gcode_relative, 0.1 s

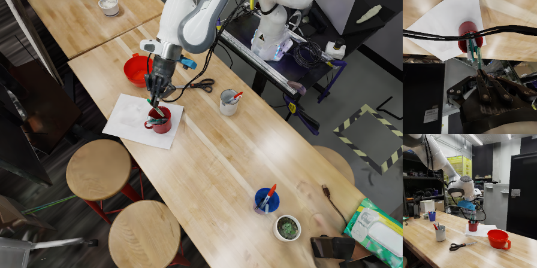R 670 37 197, 62 23 -75, -18 97 16, 9. Camera 886 531 962, -30 -34 -89, -75 66 0

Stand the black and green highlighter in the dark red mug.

G91 G1 X1.1 Y-3.8 Z-3.9 A-0.9 B-0.5 C0.4 S0.0
